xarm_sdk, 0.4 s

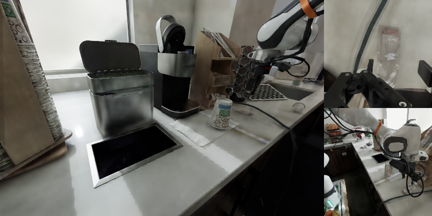R 532 -254 104, 8 1 -100, -15 99 0, 71. Camera 265 487 313, 74 -53 -42, -57 -82 3
arm.set_servo_cartesian([531.8, -253.7, 104.0, -179.7, 4.5, -171.5])
arm.set_gripper_position(676)

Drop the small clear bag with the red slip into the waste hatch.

arm.set_servo_cartesian([538.1, -255.2, 101.8, -180.1, 5.1, -170.8])
arm.set_gripper_position(675)
